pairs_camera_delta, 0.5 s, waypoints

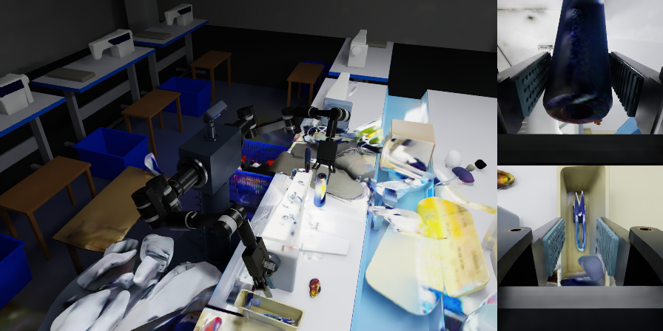R 76 439 1323, 32 84 43, -36 53 -77, 30. L 373 78 1914, -17 98 10, 94 19 -29, 50. Base. Camera 1285, 0 -83 -56

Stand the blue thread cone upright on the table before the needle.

R: position x=+0 y=+0 z=+0 rotation rx=+0.0 ry=-0.1 rz=+0.0 grip=+1 | L: position x=-113 y=-123 z=+20 rotation rx=+0.0 ry=+0.3 rz=+0.2 grip=-5 | base forward=+0 left=+0 turn_left=+0.1
